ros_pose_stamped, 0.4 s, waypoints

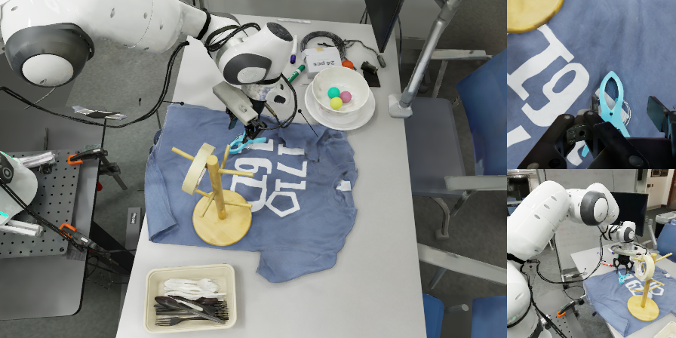R 604 157 70, -31 -18 -93, -60 80 4, 59. Camera 597 -419 997, 4 44 -90, 100 -7 1
pose: {position: {x: 0.6037, y: 0.1572, z: 0.0701}, orientation: {x: 0.313, y: -0.932, z: 0.038, w: 0.179}}
gripper: {position: 0.0585}

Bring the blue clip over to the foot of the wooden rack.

pose: {position: {x: 0.6035, y: 0.1521, z: 0.0483}, orientation: {x: 0.304, y: -0.933, z: 0.058, w: 0.181}}
gripper: {position: 0.0580}
